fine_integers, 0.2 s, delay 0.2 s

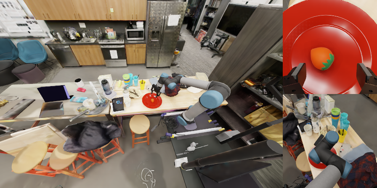R 382 -277 114, 34 10 -93, 56 -82 12, 64. Camera 662 436 980, -11 -65 -75, -99 16 0
38218,-27689,11365,29350,9322,5664,6391

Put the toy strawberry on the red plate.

37061,-27837,18739,29331,9383,5668,6407
